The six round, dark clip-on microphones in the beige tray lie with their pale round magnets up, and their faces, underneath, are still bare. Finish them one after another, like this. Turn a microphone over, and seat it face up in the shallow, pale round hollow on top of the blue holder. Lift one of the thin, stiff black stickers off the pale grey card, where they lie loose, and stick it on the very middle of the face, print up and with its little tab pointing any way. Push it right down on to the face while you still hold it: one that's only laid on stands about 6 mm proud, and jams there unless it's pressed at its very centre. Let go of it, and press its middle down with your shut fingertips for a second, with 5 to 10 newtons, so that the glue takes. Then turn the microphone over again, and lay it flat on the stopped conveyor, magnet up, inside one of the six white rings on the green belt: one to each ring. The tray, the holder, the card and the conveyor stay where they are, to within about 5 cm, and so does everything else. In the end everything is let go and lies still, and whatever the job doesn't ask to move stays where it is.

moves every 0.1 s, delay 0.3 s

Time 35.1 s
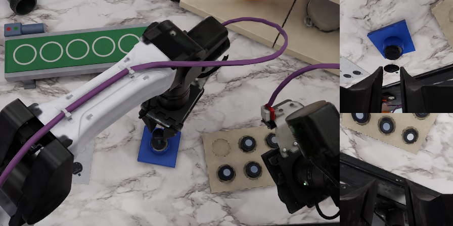C569 R552690291484595528587500549043 L496699318501600499585499447023

hold
hold
L500504500
L501506500
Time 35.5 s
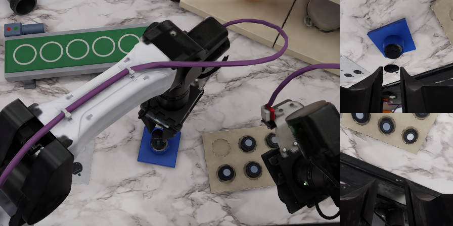C569 R552690291484595528587500549043 L496698318500600499584499446023

L501509500
L501511499
L500514499
L499514498
L498514498
L499514499
L499512499
L499510499
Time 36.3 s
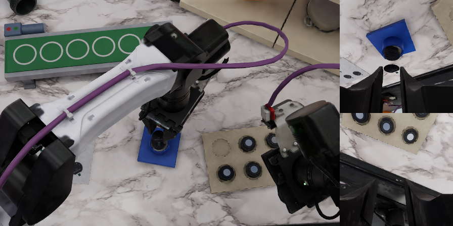C569 R552690291484595528587500549043 L496700318500600499584499445023

L498509498
L498509498
L498509498
L498507499
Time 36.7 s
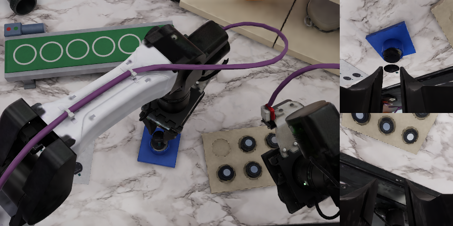C569 R552690291484595528587500549043 L496701318501600499584499445023

L500504500
L500502500
hold
hold
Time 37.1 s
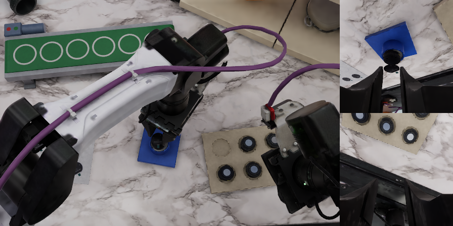C569 R552690291484595528587500549043 L495702317500600499584499445023

hold
L500503500
L501506501
L501508501
L501508501
L500508501
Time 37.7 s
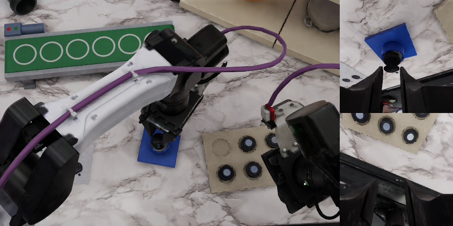C569 R552690291484595528587500549043 L496703318500600499584499445023

L500507501
L500508501
L501509501
L501511501
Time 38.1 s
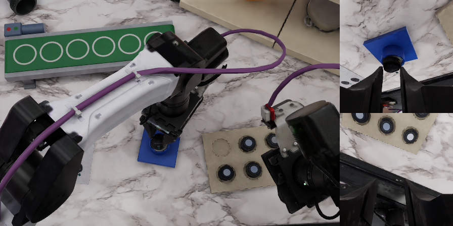C569 R552690291484595528587500549043 L496706318500600498584499445023

L501513501
L501513501
L501513501
L501513501
L501513501
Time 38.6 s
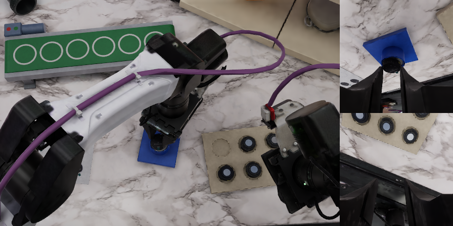C569 R552690291484595528587500549043 L496706317500600498584499445023

L501513501
L501513501
L501513501
L501513501
L501513501
L501513501
L501513501
L501513501
L501513501
L501503501500500501525
L501493501500500500525
L500490500500500501522
L501485500
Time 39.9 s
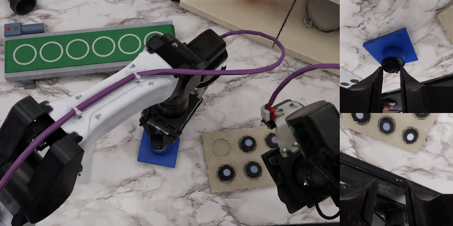C569 R552690291484595528587500549043 L496706317500600499584499445023

L502484501
L502486501
L502488502
L501489502
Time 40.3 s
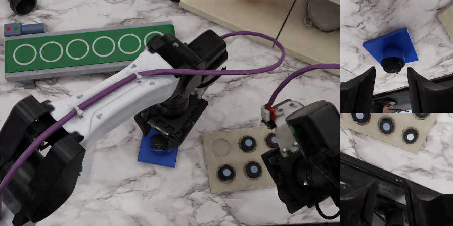C569 R552690291484595528587500549043 L495707317499600498584499445047

L502489502
L502489503
L502490503
L501492502
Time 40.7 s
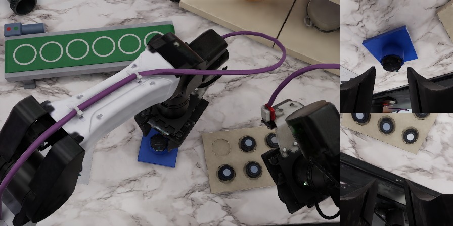C569 R552690291484595528587500549043 L495706317499600497584499445047

L500495501
L499496500
L500496501
L501497501
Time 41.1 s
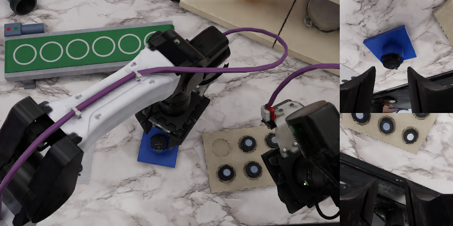C569 R552690291484595528587500549043 L496704317499600498584499445047

L501497501
L501497501
L501497501
L501497501
L501497501
L501497501
L501498501
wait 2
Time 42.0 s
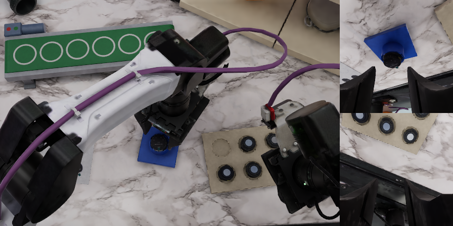C569 R552690291484595528587500549043 L496704317499600498584500445047

hold
hold
L501501500500500499460
L500502499500500499460
L500504499500500499463
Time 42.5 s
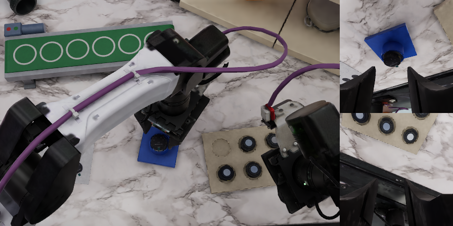C569 R552690291484595528587500549043 L496703317499600499584500445047

L500506499500500500492
L499509498
L497513497
L497517496
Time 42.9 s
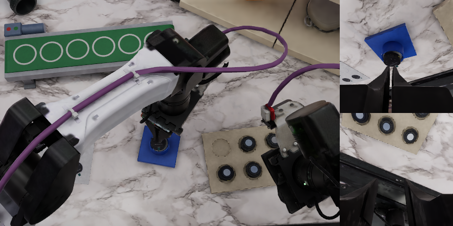C569 R552690291484595528587500549043 L496703318500600499584500445001

L496521495
L496523496
L497526496
L497522496
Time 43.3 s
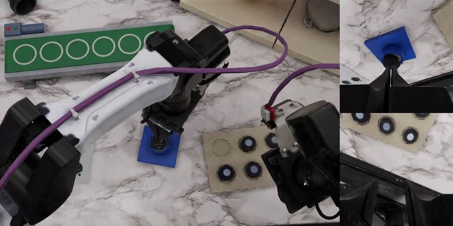C569 R552690291484595528587500549043 L496704318501600500584499445000

L497520496
L497520496497500502500
L497520496497500502500
L497520496497500502500
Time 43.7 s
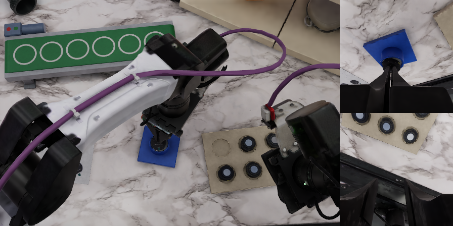C569 R552690291484595528587500549043 L496706318501600501584499445000

L497520496497500502500
L497520496497500502500
L497520496497500502500
L497520496497500502500
L497520496497500503500
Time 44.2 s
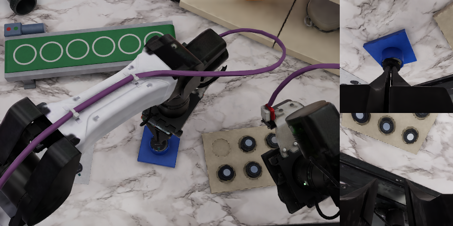C569 R552690291484595528587500549043 L496706318502600501584499445000

L497520496497500503500
L497520496497500503500
L497515496497500503500
L497510496497500503500
L497504496497500503500
L497497496497500503500
L489487496499502501500
L483476496501504499500
R497500501 L470472495503507496500
R495500502 L459468494505510494500
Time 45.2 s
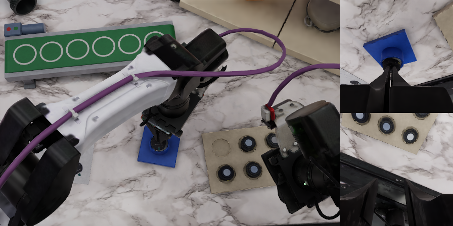C569 R552690291484595528587500549043 L496705318502600501584499445000

R493500503 L453471496507512493500
R488500506500501500500 L453478500508513491500
R483499509 L456486501508515491500
R480497512501503501500 L458490500508516491500
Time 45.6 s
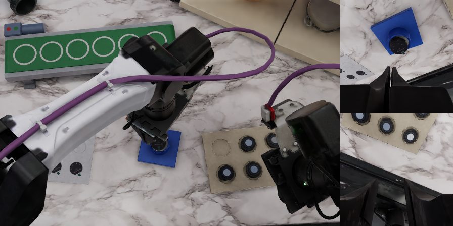C569 R552690290484595528587500549043 L489697315505600505581499442000

R472495520503505501500 L459491501508517490500
R465494524504506502500 L460491500508518490500
R460495527505507501500 L461492500508518489500
R457496528505508502500 L467494499507517490500
